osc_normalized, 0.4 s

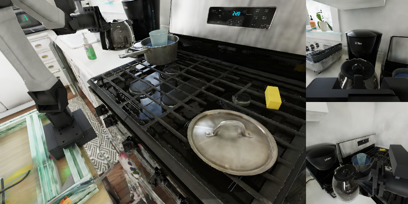R 359 293 211, 92 38 -7, 38 -92 1, 26. Camera 54 -497 352, 43 66 -62, 78 -62 -12

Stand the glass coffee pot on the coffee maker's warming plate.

[0.070, 0.012, -0.009, -0.002, 0.002, -0.008, 1.00]
